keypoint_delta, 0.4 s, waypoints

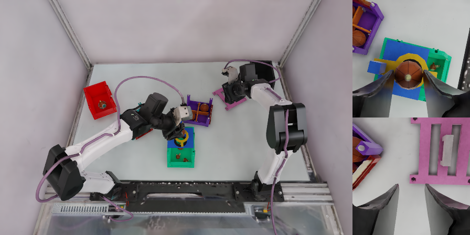R 239 874 609, -33 80 50, 85 2 53, 36. L -4 779 387, 76 62 17, 22 -1 -98, 39. Camera 968, -2 87 50, 100 3 0

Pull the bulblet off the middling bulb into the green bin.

R521501573510513489521511490 L499498500492499537510498462
